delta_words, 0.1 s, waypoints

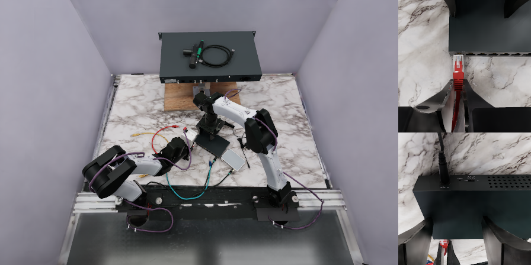R 38 894 490, 2 100 4, 81 1 -59, 59. L -44 901 421, 50 50 71, 82 0 -57, 11. Camera 933, 0 87 49, 100 0 0

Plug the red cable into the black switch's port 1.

R right 11 down 27 near 7 tipnear 2 tipright 3 open 1 L down 3 tipnear 1 tipleft 1 close 11
